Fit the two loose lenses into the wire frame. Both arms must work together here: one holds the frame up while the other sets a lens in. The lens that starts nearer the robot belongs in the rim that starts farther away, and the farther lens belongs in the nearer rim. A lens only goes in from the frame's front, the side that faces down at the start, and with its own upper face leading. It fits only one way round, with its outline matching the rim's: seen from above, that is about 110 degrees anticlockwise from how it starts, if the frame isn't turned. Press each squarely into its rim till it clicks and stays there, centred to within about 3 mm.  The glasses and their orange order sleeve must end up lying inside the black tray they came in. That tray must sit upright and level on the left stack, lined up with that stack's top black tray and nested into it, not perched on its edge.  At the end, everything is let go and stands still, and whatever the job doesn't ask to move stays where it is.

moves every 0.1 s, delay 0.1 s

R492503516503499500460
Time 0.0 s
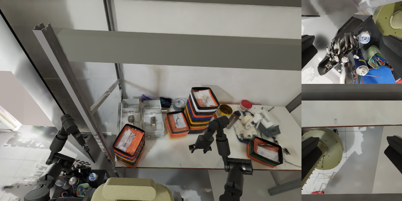C548 R596765360499600496600500497078e626726325 L390766368502600495572495431079e362731334

R486507531506498499460 L503501500
R479510545509496498460 L503501500
R475511554510496498470e485491511
R473511557511496499489e482492512
R473511559511495499500
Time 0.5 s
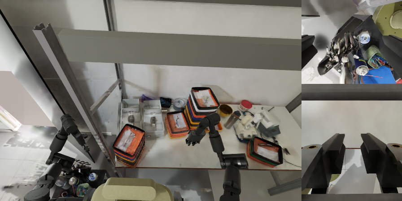C548 R585769384501599512600499504020e619724329 L390766368502600495572495431079e362731334

R473512559511495498500
R472512559512496498500
R473512556511496498500
R474511554510495498500
R477510549509496499500
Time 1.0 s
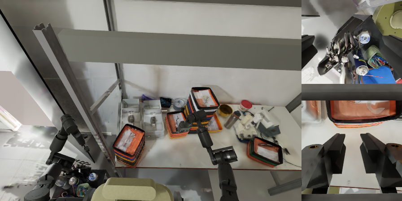C548 R570776418502594534599493513020e605722335 L390766368502600495572495431079e362731334

R479509544509497499500
R483508537508497499500
R486507532506498499500
R490506525504499499500
R492504519504498499500
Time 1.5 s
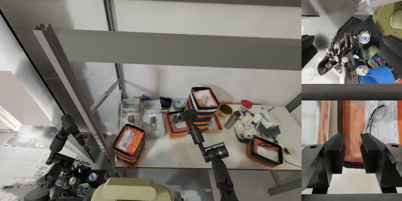C548 R562779434501590544598491516020e596720337 L390766368502600495572495431079e362731334

R498502510
R502502502
R503501500
R503501500
R503501500
R503502500
R502501500
hold
R495510498
R489521495499500500500
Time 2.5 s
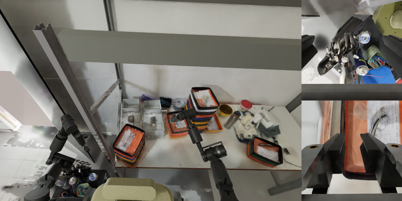C548 R561780437502589546598489517020e593721337 L390766368502600495572495431079e362731334

R488527496
R489528499
R494524503
R498520507
R500515507
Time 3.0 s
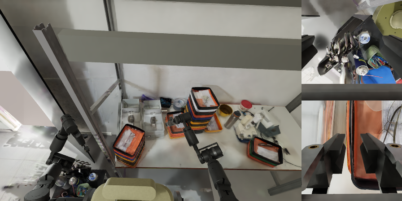C548 R557794437502589545598489517020e589723336 L390766368502600495572495431079e362731334

R499511506
R499506503499500500495
R500501501499500499495
R500499501500500500495
R500500500501500500495
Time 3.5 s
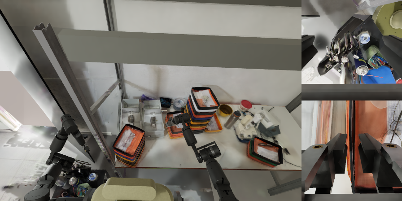C548 R557797439502590544598489517015e586722337 L390766368502600495572495431079e362731334

R501501500500500500495
R500500500500500500495
R500500499500500500495
R500500500500500500495
R500500500500500500495
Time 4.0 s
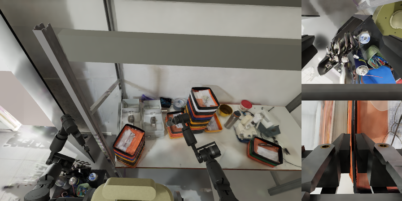C548 R556797439502589545598489518004e586722337 L390766368502600495572495431079e362731334

hold
hold
hold
R500500500500500500507
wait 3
R499498500500500500490 L503500519507500499460
R499496500 L505500538514500497460
R498492500 L507499554519500496460e486499493
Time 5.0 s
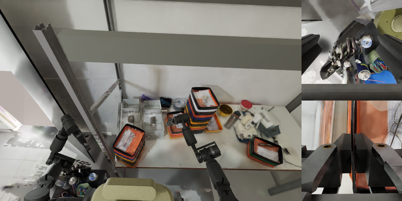C548 R556796439502590544598489518004e586722337 L392766376505600505572499430051e361732333

R497489500 L508499564523501495460e487503491
R495485501 L508499568525501495477
R493484501 L508500569525500495491
R490478499 L510500569525501495500
R488472498 L511499568525501495500
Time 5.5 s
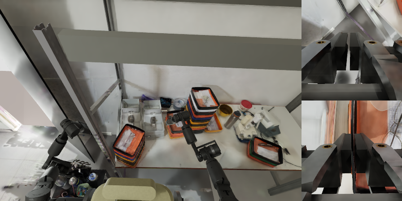C548 R553787438502590544598489517004e587721337 L399766416517584551571526435004e357738325

R490475480 L517495559526507494500
R491481461 L524491551527513495500
R497495447 L531488528524519496500
R501501444 L536485508520523498500
R502505441499500500496 L538482489516527499500
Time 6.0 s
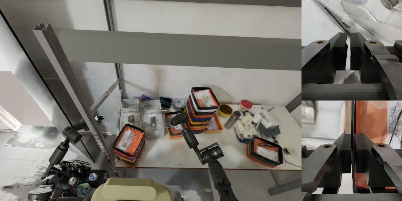C548 R549780419501589545598490517004e593727334 L413760432541557572555548431004e353745316

R501505442 L539480476513529501500
R500508442 L539479468510529503500
R499510442 L540478464509529503500
R497515443499500500496 L542477461509530503500
R495518445 L545478460507531502500
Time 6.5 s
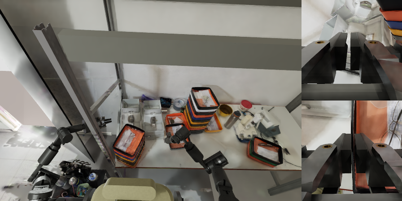C548 R547784388501590544598491516004e601740324 L435749415574545550510566425004e344737315

R494525450 L549480459501529500500
R494532454500500500496 L553481458496527499500
R497539470e512515480 L556488460488522497500
R499544486e514510483 L557493463480516495500
R500540497 L554499468475510494500
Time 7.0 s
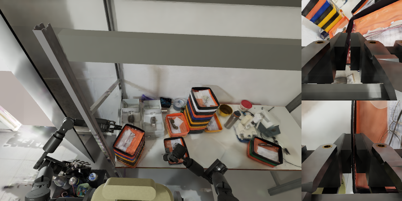C548 R544801370501590544598491516004e605749313 L461743393589546507478554419004e352729329

R500535498 L550502473471506494500
R500528499 L543504477473504496500
R501523500 L538503479477503496500
R500512500e505498501 L531503483480502496500
R500503500e504495505 L527502486483502497500
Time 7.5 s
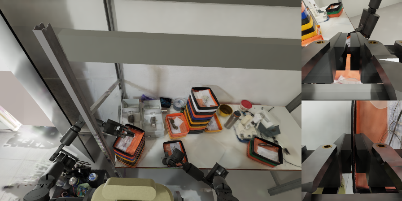C548 R544816369502590543598491516004e607752308 L482745381591536481475514404004e369729338

L521501489487502498500
L516501491490501498500
L508501495495500499500
L503500498
hold
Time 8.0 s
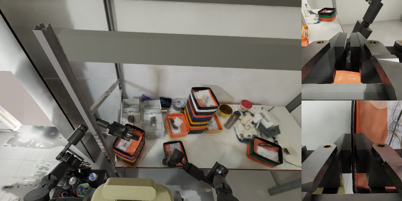C548 R544816369501590543598491516004e608752309 L488746377592531475473500404004e375730339

hold
R500505500
R500510500
R500511500
R500511500
R500509500
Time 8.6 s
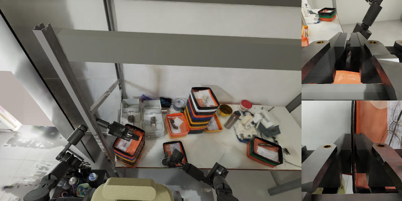C548 R544819369501590544598491516004e608752308 L488746377592531475474500404004e375730339

R500507500
R500506500e503497503
R500505499e504496504
R500501500500500500516
R500500500500500501516
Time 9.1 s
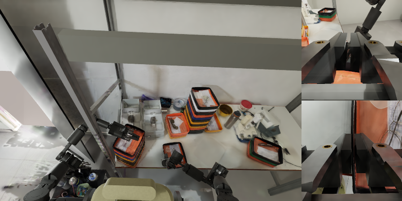C548 R544822369501590543598491516005e609752308 L488746377592531475474500404004e375730339

R500500500500500500515
R501501500500500500505
hold
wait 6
R500485501499498500500
R500470502499496499500
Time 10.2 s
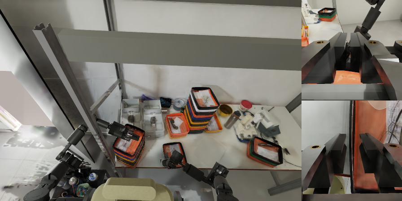C548 R544820369500590543598492518018e611749310 L488746377592531475474500404004e375730339

R503477511496481498500
R506490517492465496500
R511495521491461495540
R509496521491460496540
R508496522491459495530
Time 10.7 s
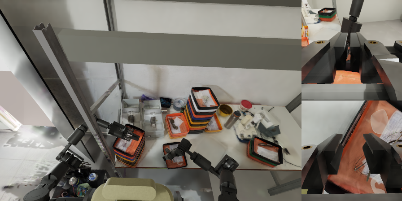C548 R547814376486596526569491572046e618737320 L488746377592531475474500404004e375730339

R508496522492459493511
R506496521494460492500
R506496520496460491500
R505496518497464492500
R505496517497467492500
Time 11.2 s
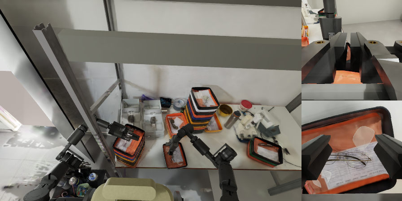C548 R552813388489599505498494600056e610725331 L488746377592531475474500404004e375730339

R504501514498472493500
R503505512499476494500
R502514507499487496500
R499521502
R499514500
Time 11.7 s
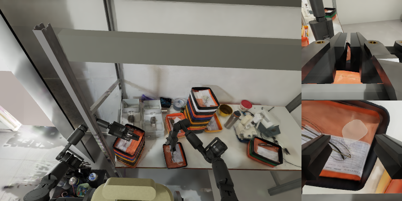C548 R554817392497600500464499593056e598720336 L488746377592531475474500404004e375730339

R500504499
hold
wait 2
R497508501
R495515501
R495516501
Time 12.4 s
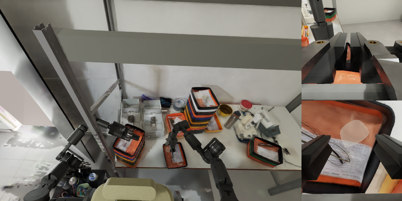C548 R554822393498600500464499593056e596722336 L488746377592531475474500404004e375730339

R496516500
R498514500
R499512500
R500510500
R499509500
